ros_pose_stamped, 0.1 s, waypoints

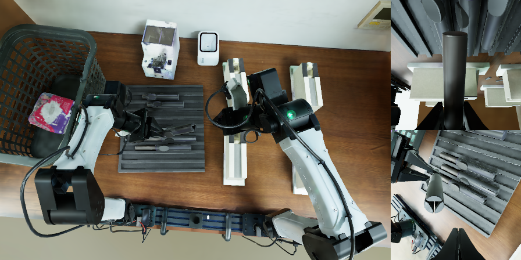R 274 -26 280, 12 64 -75, 42 -72 -55, 0. L 267 150 148, 0 -68 -74, 100 2 -1, 15. Camera 51 20 897, 30 2 -95, 7 -100 1
right_pose: {position: {x: 0.2740, y: -0.0260, z: 0.2795}, orientation: {x: -0.918, y: -0.184, z: -0.132, w: 0.325}}
right_gripper: {position: 0.0000}
left_pose: {position: {x: 0.2669, y: 0.1503, z: 0.1476}, orientation: {x: 0.651, y: 0.667, z: -0.259, w: 0.254}}
left_gripper: {position: 0.0153}

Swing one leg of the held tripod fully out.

right_pose: {position: {x: 0.2711, y: -0.0026, z: 0.2833}, orientation: {x: -0.903, y: -0.216, z: -0.095, w: 0.359}}
left_pose: {position: {x: 0.2675, y: 0.1476, z: 0.1537}, orientation: {x: 0.647, y: 0.661, z: -0.269, w: 0.267}}
left_gripper: {position: 0.0000}
